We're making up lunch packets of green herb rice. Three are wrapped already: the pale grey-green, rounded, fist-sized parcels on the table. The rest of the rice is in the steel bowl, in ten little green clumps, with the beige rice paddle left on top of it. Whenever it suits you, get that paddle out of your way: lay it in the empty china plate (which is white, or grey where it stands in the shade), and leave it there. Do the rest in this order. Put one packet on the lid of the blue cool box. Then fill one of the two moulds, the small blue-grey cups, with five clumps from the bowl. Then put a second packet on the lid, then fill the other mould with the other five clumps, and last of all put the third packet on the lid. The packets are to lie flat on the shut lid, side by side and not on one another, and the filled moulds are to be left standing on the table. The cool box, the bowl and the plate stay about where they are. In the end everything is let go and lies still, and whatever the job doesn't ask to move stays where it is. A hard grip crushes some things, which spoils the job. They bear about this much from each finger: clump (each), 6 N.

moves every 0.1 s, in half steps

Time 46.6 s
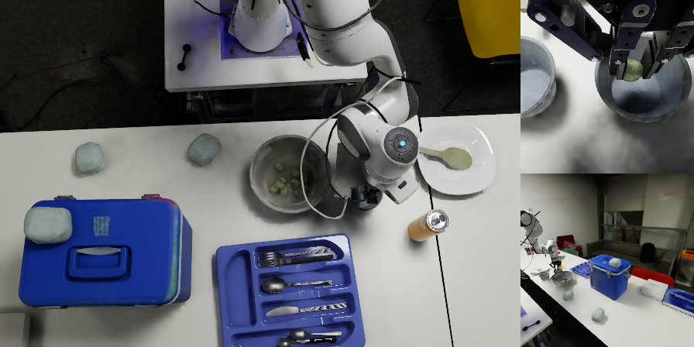C573 R564795328501600503508497600023e511652397

R511578478495502503500
R512558482495502503500
R512538482493502502500
R510526482493502502500
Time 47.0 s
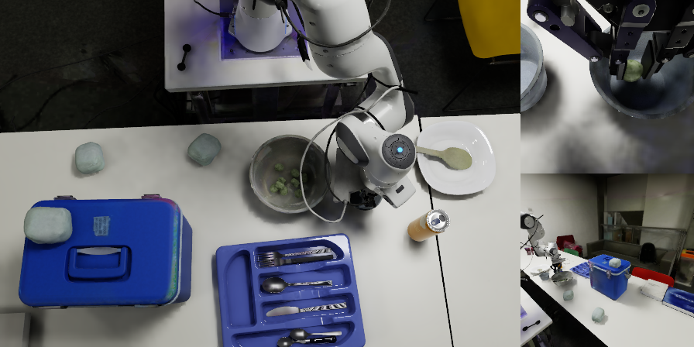C573 R564802327501600503507497600023e513657393

R507522482493504502507
R506524484495504503507
R506524489496502502505
R506520492
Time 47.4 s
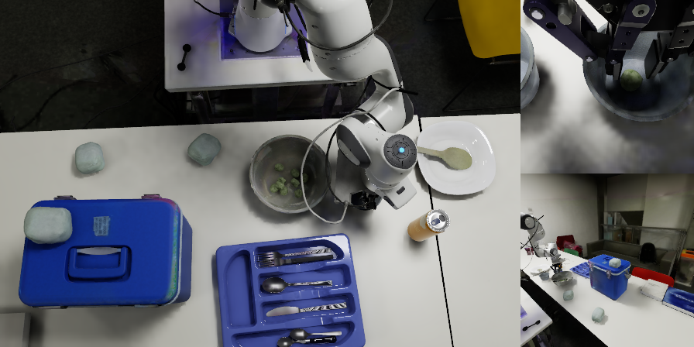C573 R564803326500600501508499600030e514658392

R503498497
R499478502
R497438503
R496400505
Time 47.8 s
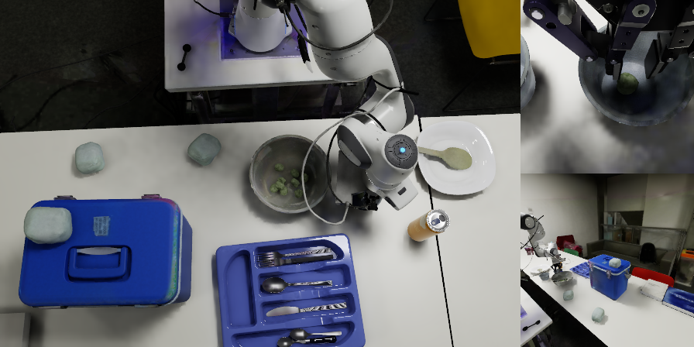C573 R565801324500600499508501600030e513657393

R496378507502502501515
R495370512503502500515
R492404516504500501512
R489442520
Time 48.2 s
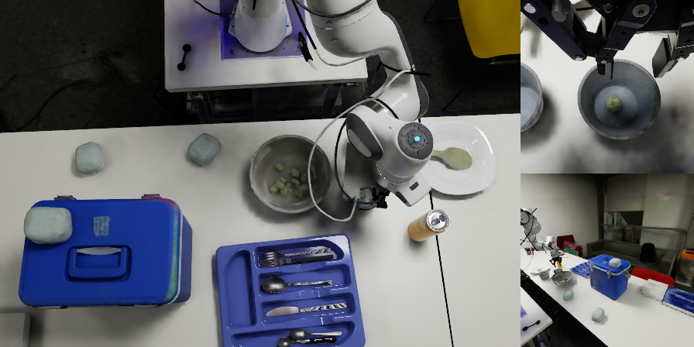C573 R566785322499600497510503599045e511650400

R488476524507498501500
R487496525508498499500
R490500525507498498500
R489498522507496498500
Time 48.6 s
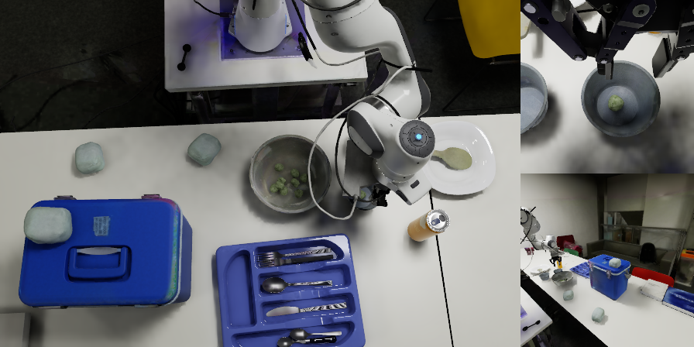C573 R566784323499600498510502599045e511649402

R490496518504496498500
R493492512
R496492507
R499494504
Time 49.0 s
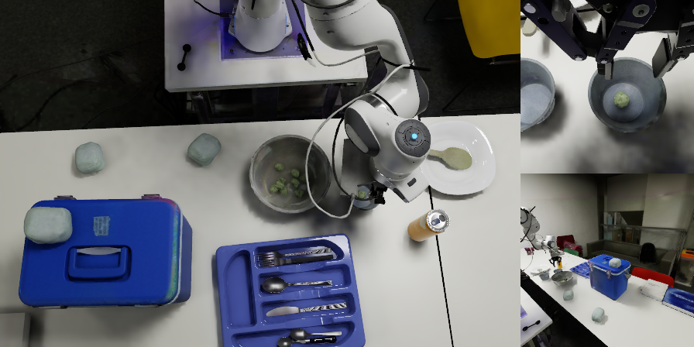C573 R565784325500600500509500600045e510648402

R502496501
hold
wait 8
R482504500e497498503
R434506511502494501500e491484521
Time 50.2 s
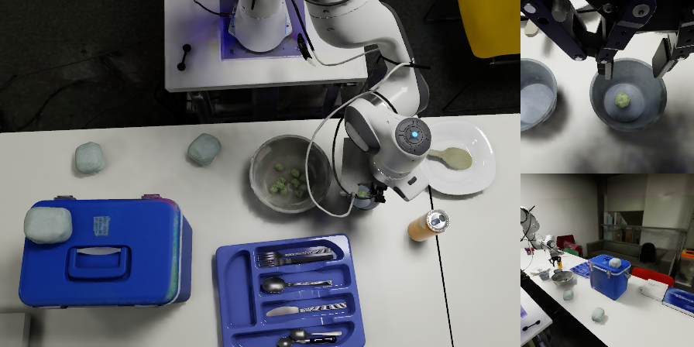C573 R564783325500600500508500600045e509647404

R371506528502490504500e480468546
R316500547500486503500e470452574
R296490565496486499500e462442596
R315482576493486496500e460442605
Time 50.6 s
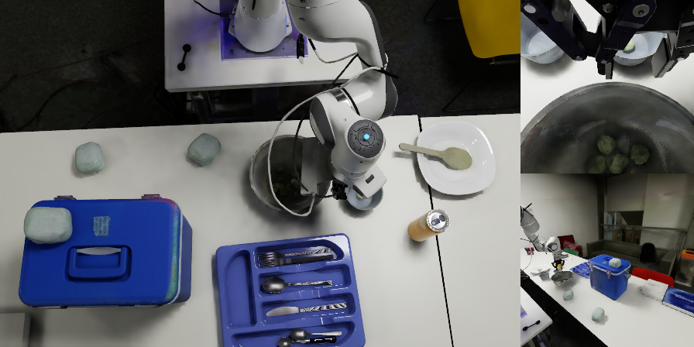C573 R538786330498600503503497600045e506644409

R366478571493490496500e468452593
R431478552493492496500e480468569
R480482530493494496500
R505486512493496496500
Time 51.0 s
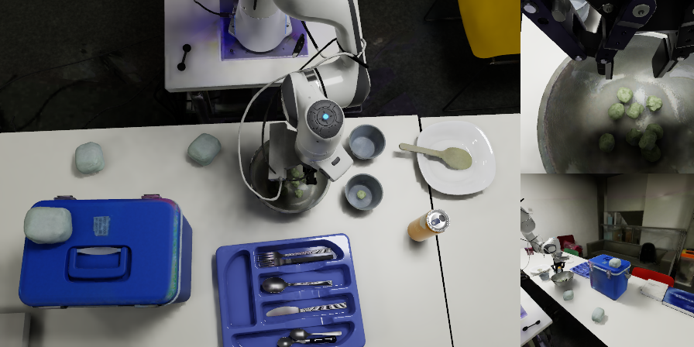C573 R525784338499600503500497600045e502639417

R510492503494498498500
R507494498494498498500
R504494495494498498500
R503494497
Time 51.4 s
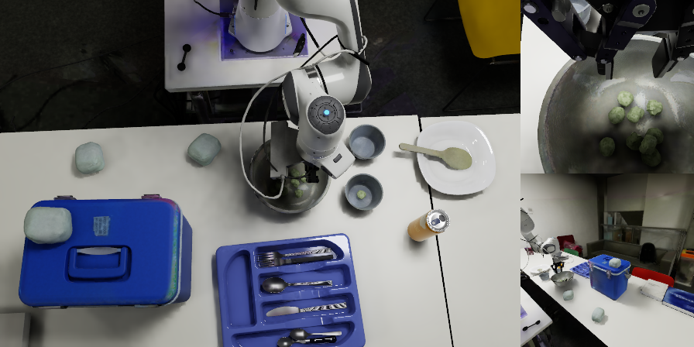C573 R526784338500600501499499600045e502639419

R500496500
hold
hold
hold
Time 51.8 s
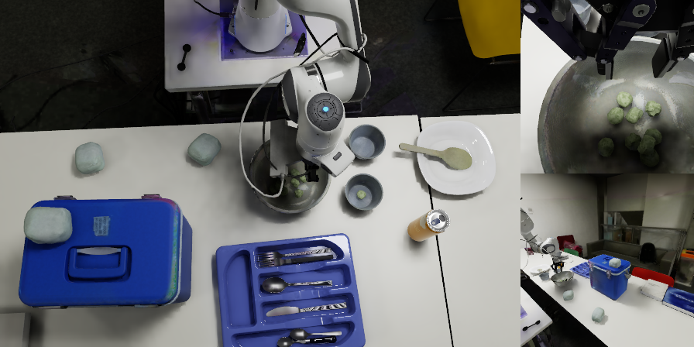C573 R526783338500600500498500600045e502638419

hold
hold
hold
R501524498502500501490
R500548497502500501490
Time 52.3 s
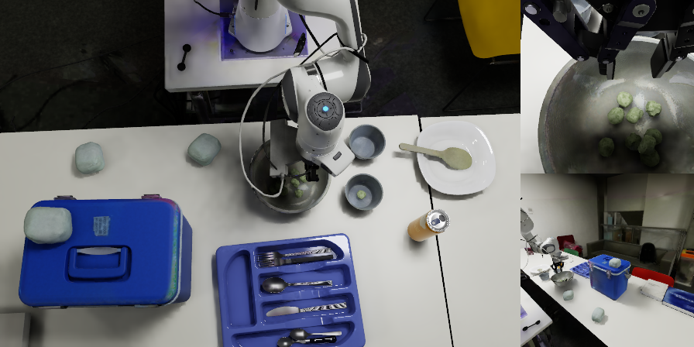C573 R525784338500600500498500600039e503639419

R501578496502500501493
R501602496
R501604493
R501604493
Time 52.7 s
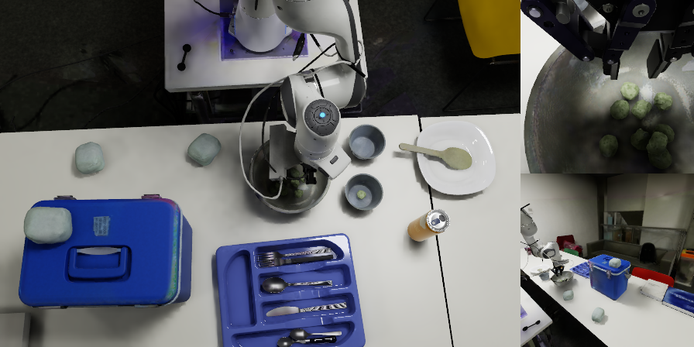C573 R525794339500600500498500600035e505642411

R503598490
R504572485
R506548484
R506528484
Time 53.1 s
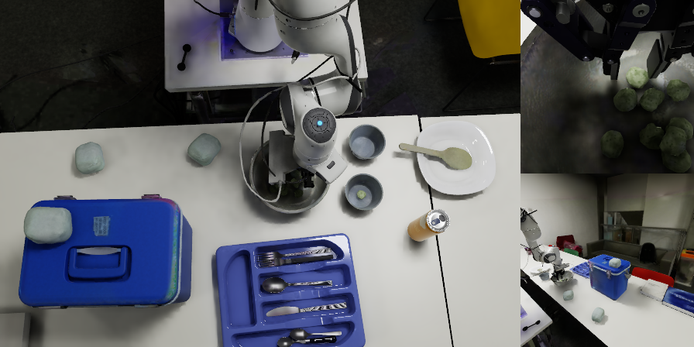C573 R525803339500600500498500600035e507647404

R506514484
R506510487
R505510491
R503522497
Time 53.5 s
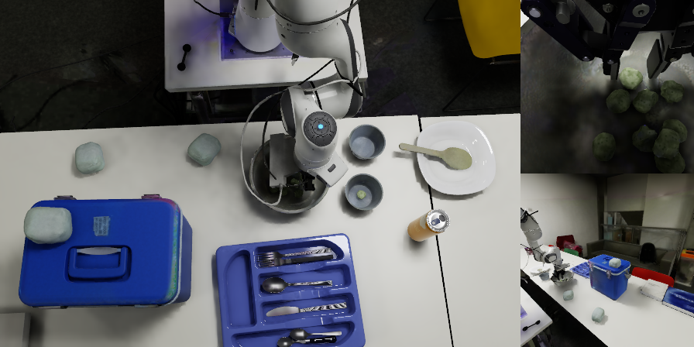C573 R525804337500600500498500600035e507648402

R500530500
R502526501
R501516498
R501506498498500499489
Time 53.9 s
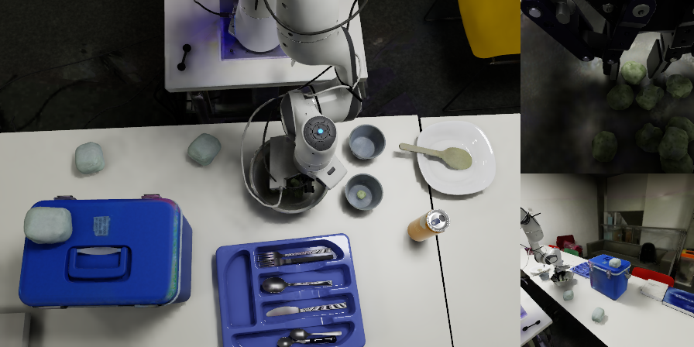C573 R525808337500600501498499600034e508650399

R501498498498500499489
R502496501498500499491
R502496501
R502496501
R502496501
R499480507
R498464512
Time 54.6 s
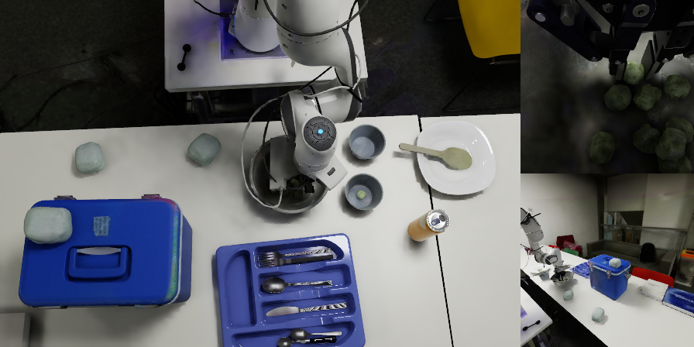C573 R526808337500600500498500600024e508650400

R498420512
R497380513
R496356515
R496344515
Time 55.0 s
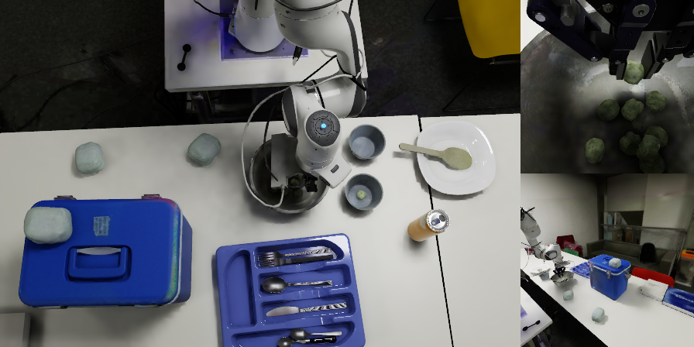C573 R526795334500600499498501600024e506644408

R493384521
R492428525
R490470528
R491492526
